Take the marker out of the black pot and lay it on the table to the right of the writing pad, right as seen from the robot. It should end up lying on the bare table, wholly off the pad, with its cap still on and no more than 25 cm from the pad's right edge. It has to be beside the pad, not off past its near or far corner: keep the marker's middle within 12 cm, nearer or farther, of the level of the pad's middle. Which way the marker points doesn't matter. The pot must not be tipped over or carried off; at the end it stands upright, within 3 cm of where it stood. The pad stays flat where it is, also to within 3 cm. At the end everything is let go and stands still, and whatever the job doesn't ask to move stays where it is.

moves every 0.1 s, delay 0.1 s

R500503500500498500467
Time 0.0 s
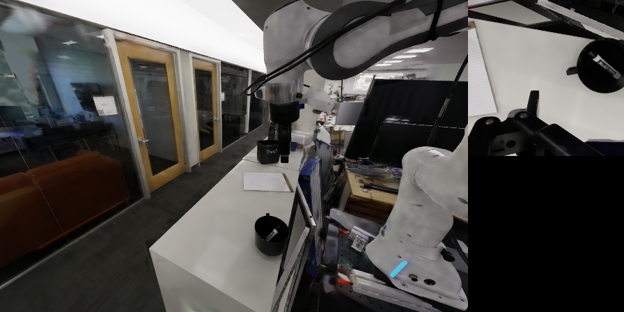C523 R539546365520597517473522406088e641466327

R499505499499497500467
R499512499498493501470
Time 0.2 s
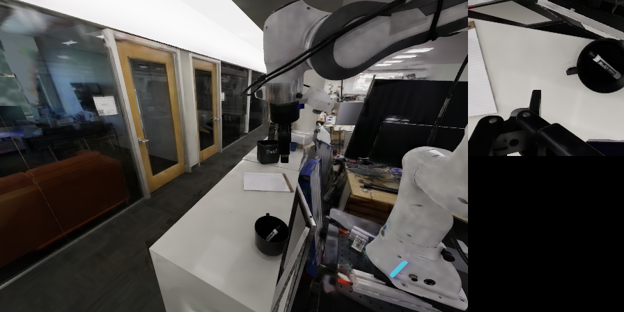C523 R539546365520596516473522406080e641466327

R497518498497489502481
R496527496495483503491
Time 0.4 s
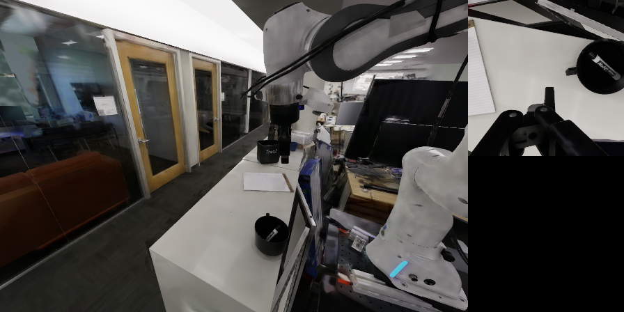C523 R539548365520597517476521405060e641466327

R497534495494480503500
R497538494493477504500
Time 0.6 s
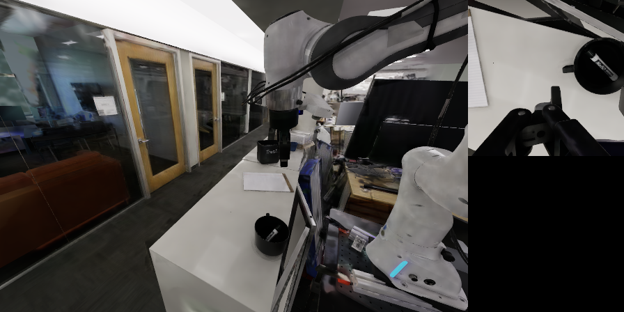C523 R538552365518597517483520403055e641466328

R498540493492476504500
R498540493492475504500
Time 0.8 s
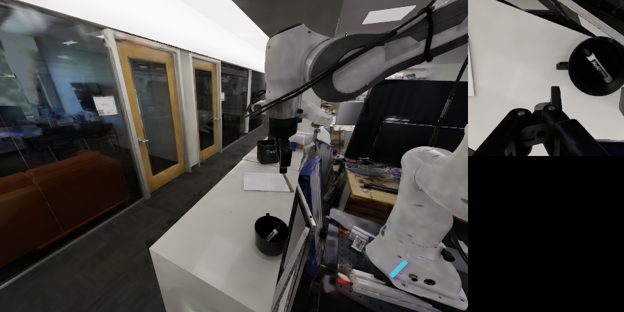C523 R537557364515598516494517402055e642466328

R498540493491475504500
R497540492491475504500
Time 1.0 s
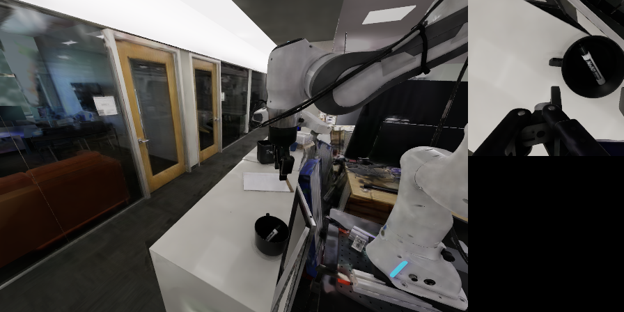C523 R537563363512598514506513401055e642465329

R496540492491475505500
R496543492492475505500
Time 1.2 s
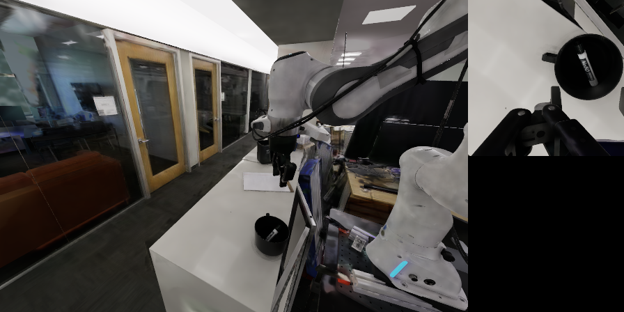C523 R536569363509599512518510402055e642465330

R496546493492475504500
R497548493492477504500
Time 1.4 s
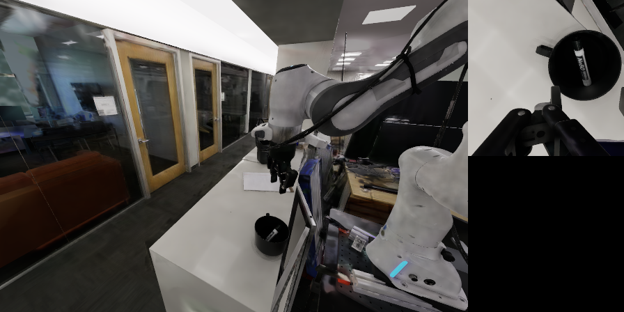C523 R536577362506599509533506406055e640465331

R497545494493481503500
R496540495494484503500
